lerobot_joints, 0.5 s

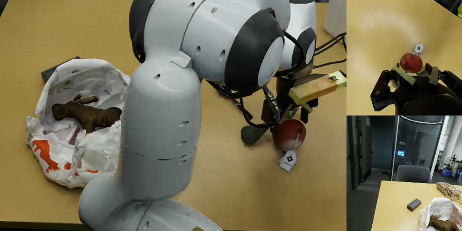R joints -24 11 -7 -126 -13 132 -53, 430 -292 58, -19 -10 -98, -52 85 2, 88. Camera -393 -77 967, 68 7 -73, 9 -100 0
{"j1.pos": -23.8, "j2.pos": 11.0, "j3.pos": -6.5, "j4.pos": -126.5, "j5.pos": -12.8, "j6.pos": 131.8, "j7.pos": -52.6, "grip.pos": 100}

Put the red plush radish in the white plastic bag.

{"j1.pos": -24.3, "j2.pos": 13.6, "j3.pos": -7.2, "j4.pos": -129.1, "j5.pos": -13.9, "j6.pos": 138.4, "j7.pos": -51.8, "grip.pos": 100}
